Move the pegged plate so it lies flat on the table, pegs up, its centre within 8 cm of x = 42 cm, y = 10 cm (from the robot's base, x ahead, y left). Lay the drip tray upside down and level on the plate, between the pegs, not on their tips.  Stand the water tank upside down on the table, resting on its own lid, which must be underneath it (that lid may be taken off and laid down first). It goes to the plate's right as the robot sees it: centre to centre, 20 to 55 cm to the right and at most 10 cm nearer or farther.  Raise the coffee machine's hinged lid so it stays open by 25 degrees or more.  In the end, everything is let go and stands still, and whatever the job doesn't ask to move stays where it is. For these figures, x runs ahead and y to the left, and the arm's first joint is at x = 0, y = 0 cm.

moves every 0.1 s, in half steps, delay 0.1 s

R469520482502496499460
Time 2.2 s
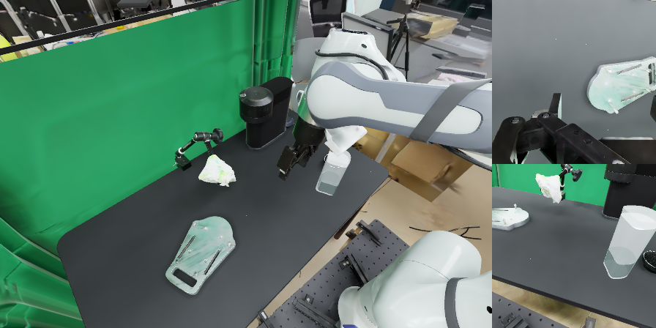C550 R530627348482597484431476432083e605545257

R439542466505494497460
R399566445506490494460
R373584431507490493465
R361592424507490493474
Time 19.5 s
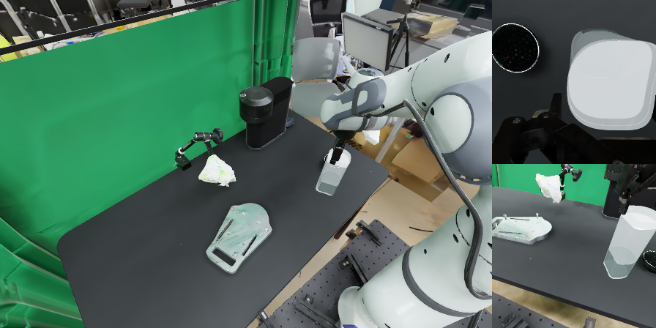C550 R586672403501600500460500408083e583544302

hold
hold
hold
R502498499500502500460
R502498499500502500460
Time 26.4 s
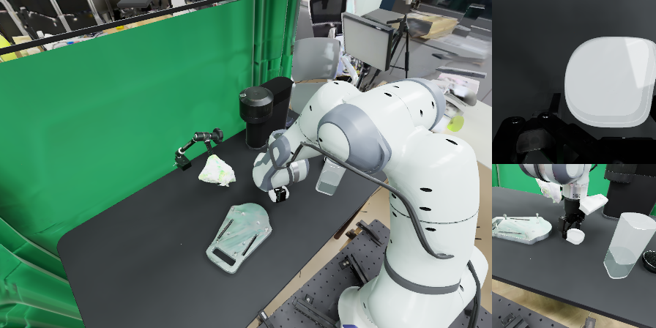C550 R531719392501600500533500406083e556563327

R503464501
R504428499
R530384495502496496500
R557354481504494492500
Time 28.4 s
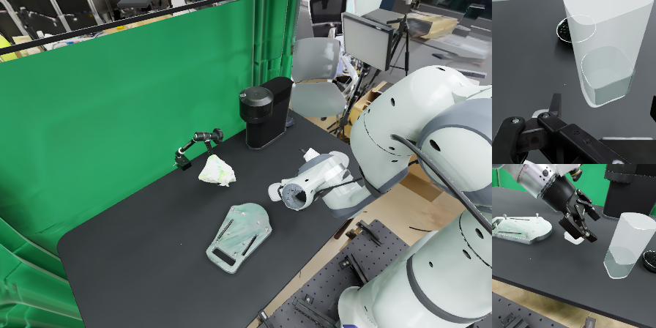C550 R576686387551552569574515434083e569546302

R541550511560460434500
R537554509556462436500
R533560510553462439500
R517556511535470458500
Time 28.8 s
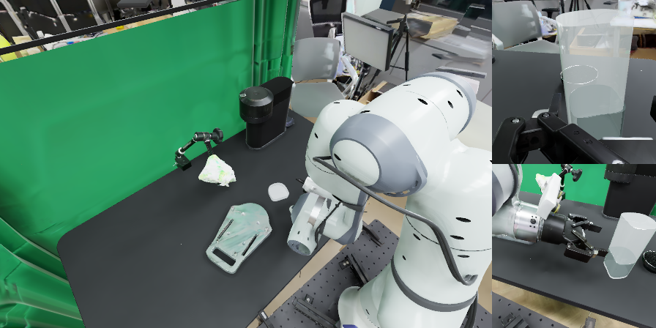C550 R585688386549512586587506450083e550559315

R500552514519480475500
R491538516508488487500
R488520515504494495500
R489508512
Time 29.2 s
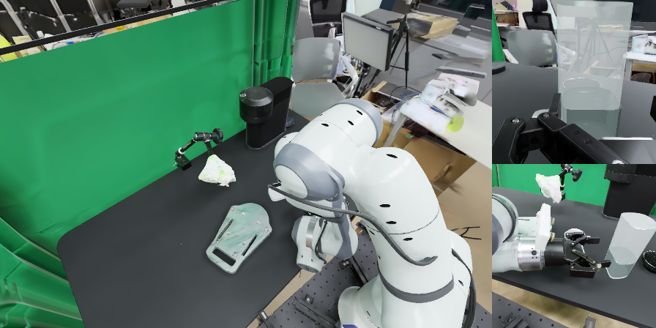C550 R586693387543500591591500457083e536574323

R491506508
R493506504
R498506501
R502506499
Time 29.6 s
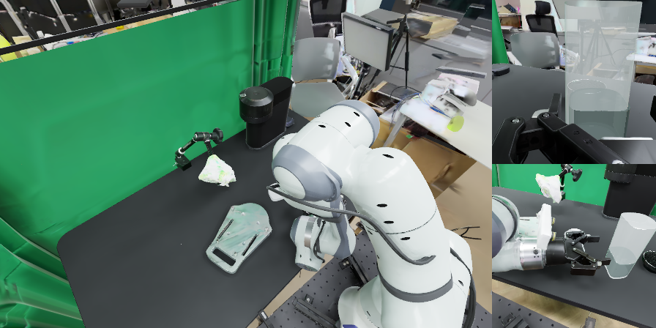C550 R584693388541499591591500459083e536575323

R504506499
R506504501
R504502502
hold
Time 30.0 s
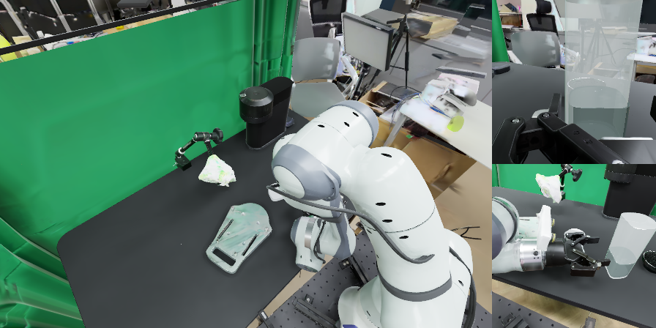C550 R584694388541499591591500459083e536576324

hold
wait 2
R506498516
R513498534
R519498543
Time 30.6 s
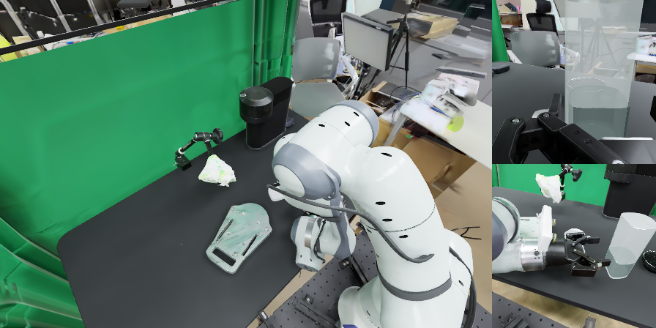C550 R584694389541499591591500459083e536576325

R525498546
R525502541
R523506538
R520508534
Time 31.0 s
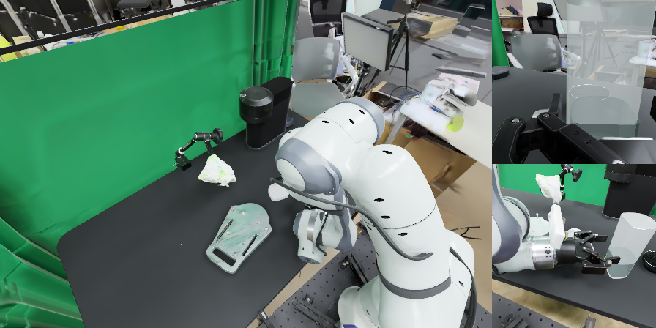C550 R587693395541498591591500459083e538576327

R520510534
R517510525
R513510516
R507510507
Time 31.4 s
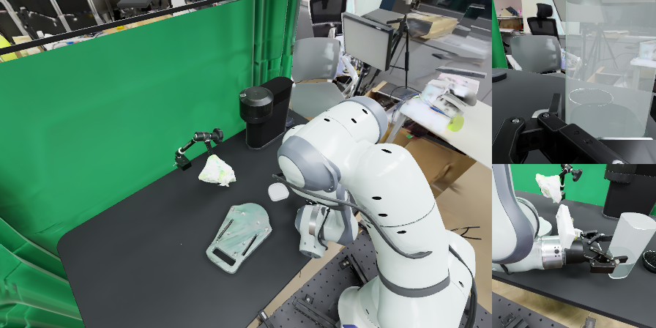C550 R589693399541497591591500459083e540576329

R505510504
R504506502
hold
R498500501500500500460
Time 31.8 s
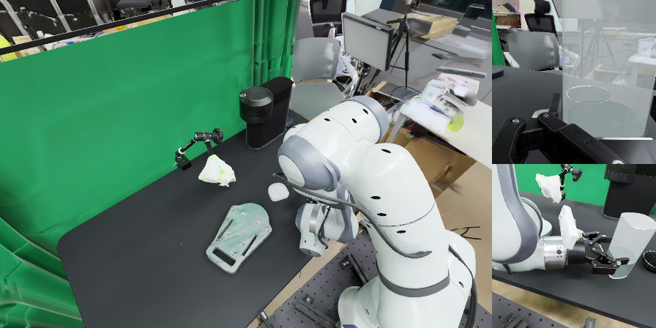C550 R590694400542499591591500458083e540577329

R497500499500500500460
R499498498500500500460
R498498497500500500460
R498498497500500500460
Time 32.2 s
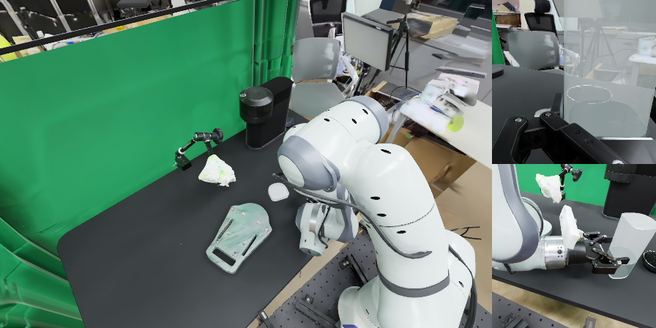C550 R590694400541499591591500459080e540576329

hold
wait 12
R501476497498502501490
R499452498496504505490
R489434498482518517490
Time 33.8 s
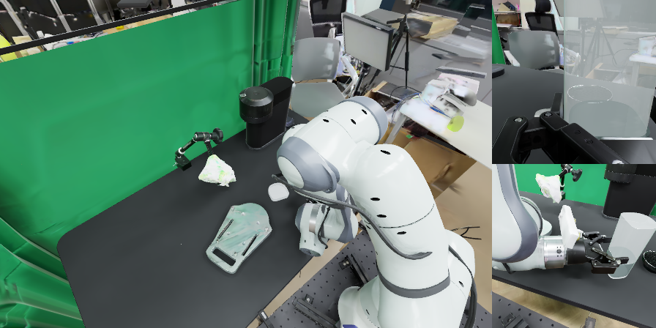C550 R589694399541500591591500459081e540575327

R481414501469532530490
R465406502458546542490
R453400502454554550490
R442408503452558554490
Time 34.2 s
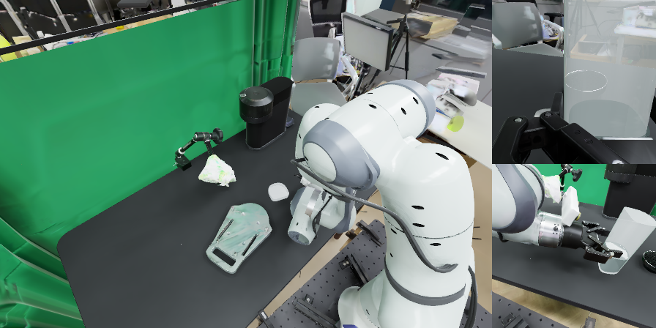C550 R585691398554522582583503445080e550561318

R435424507451556556490
R428440511450556555490
R425454514450554552490
R425464516450552552490
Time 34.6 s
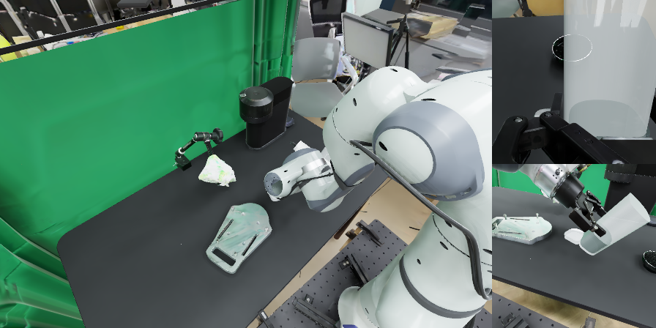C550 R573683394563559551560505420080e566547305

R421470519449552553490
R426474523448548556490
R432474524449544558490
R440478525450538562490
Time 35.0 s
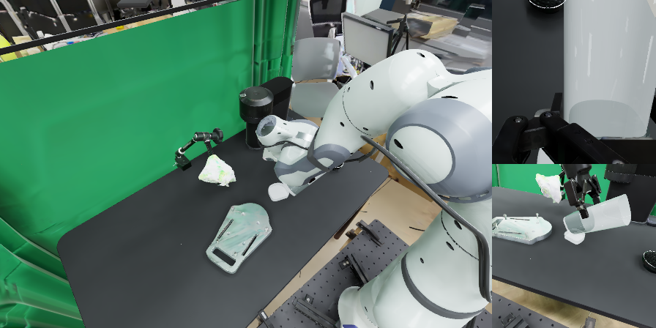C550 R558681392549586515536496407080e569546304

R448482523451534564490
R454486521453528570490
R457488519455522573490
R464488519461516579490
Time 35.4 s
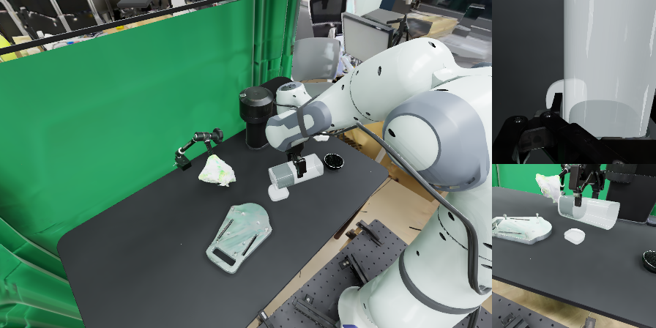C550 R547679392509598484522482404080e571547309

R469488518464512584490
R474488519472508588490
R479488519476506590490
R483488521481504594490
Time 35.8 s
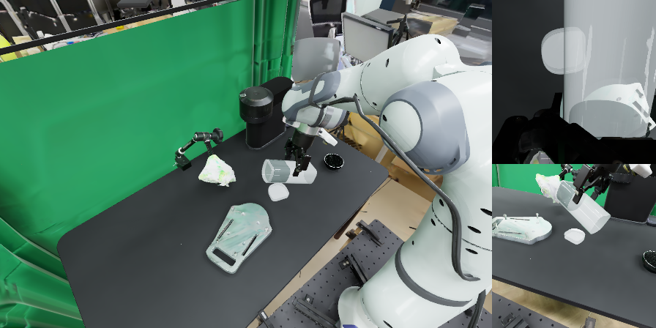C550 R542679392471591471524478406080e574550315

R484488520482502596490
R486488522484500599490
R485488524487500600490
R486486526488500601490
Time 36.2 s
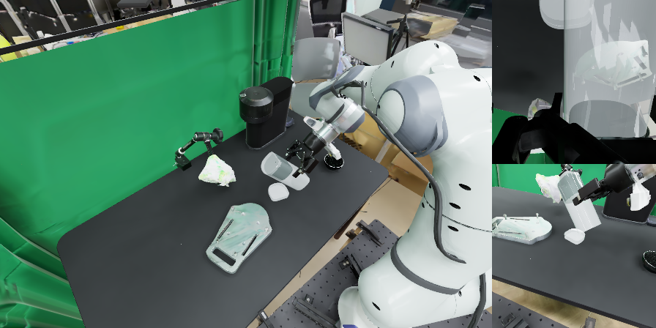C550 R539678392433566466531483407080e581556325

R487486528486502603490
R492490527488502597490
R496496527488502590490
R500510526490500569490
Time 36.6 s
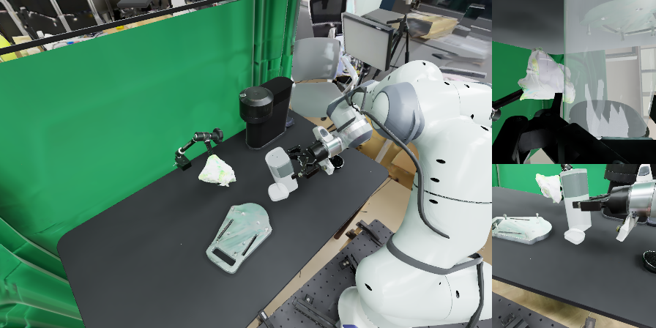C550 R536679392409522465535495406080e590571341

R504520524494498552490
R506524520496498534490e550592543
R508522519498496523490e544572531
R512504514498496516490
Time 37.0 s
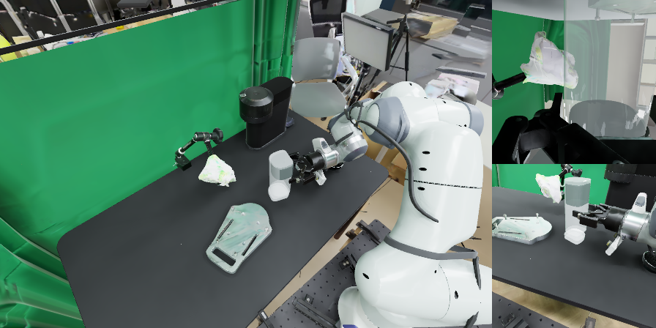C550 R534685393406507465535499406080e595584349

R518492512499496513490
R521486506498496508490
R521482503498494508490
R519482499498494508490
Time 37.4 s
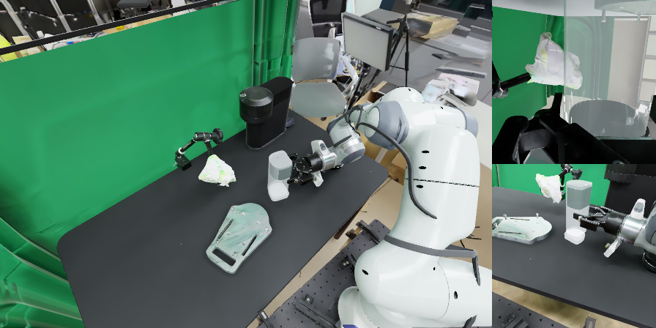C550 R534687395406504466534500406080e597588351

R518482498498494508490
R518484498497496507490
R513488498496498505490
R506494498
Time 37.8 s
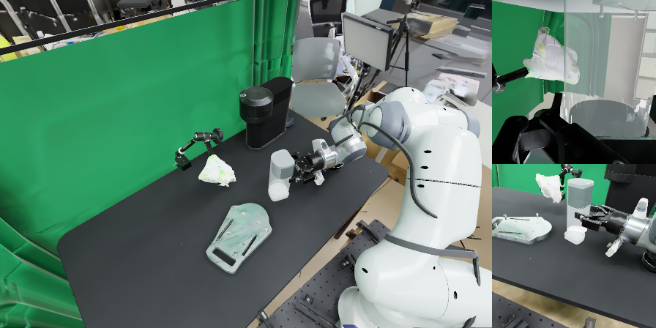C550 R536686395407502464536501407080e598588351

hold
R494500499
R494500499
R497506499
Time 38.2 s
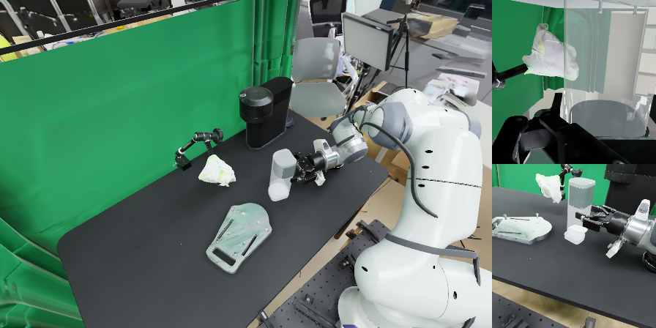C550 R537685395407500464536500407080e600589351

R500512500
R500520500
R500524500
R500528500e515520504
